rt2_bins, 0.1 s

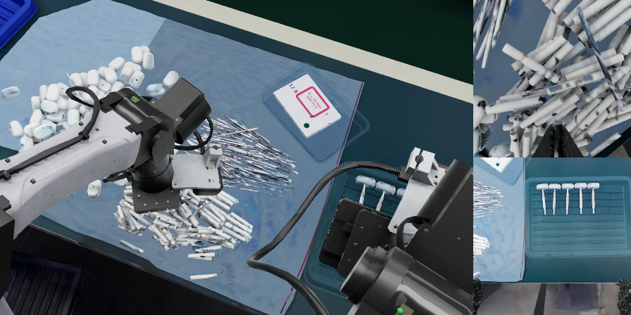R 273 -228 312, 48 -1 -88, -1 -100 1, 94. L 303 91 58, -1 1 -100, -86 -51 1, 5. Camera 66 -131 890, 38 15 -91, 37 -93 0

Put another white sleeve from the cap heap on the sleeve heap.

0 128 128 128 128 128 128 0 128 128 128 128 128 128 251
